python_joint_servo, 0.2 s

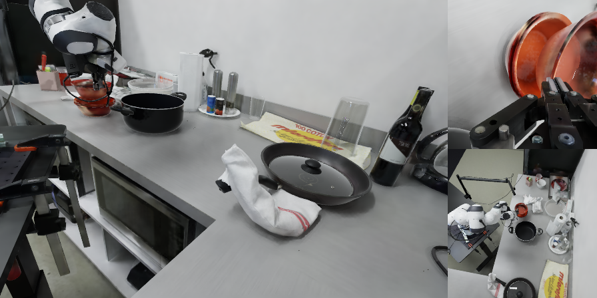R joints -6 47 56 -142 8 190 14, 268 500 135, -14 63 -77, -17 75 64, 4. Camera 332 -534 360, 42 80 -43, 90 -41 12
arm.servo_j([-0.096, 0.818, 0.971, -2.473, 0.136, 3.312, 0.237])
arm.gripper.move(0.004)

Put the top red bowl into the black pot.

arm.servo_j([-0.223, 0.711, 1.078, -2.503, 0.145, 3.208, 0.268])
arm.gripper.move(0.000)
